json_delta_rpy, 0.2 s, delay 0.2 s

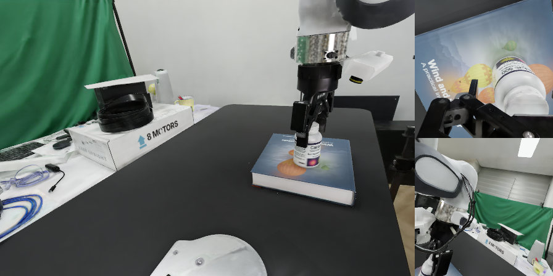R 383 -55 107, 0 -1 -100, 25 97 -1, 84. Camera 327 419 326, 54 -74 -40, -83 -54 -12

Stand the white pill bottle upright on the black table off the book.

{"arm": {"position": {"x": 0.3, "y": 0.1, "z": 0.0}}}
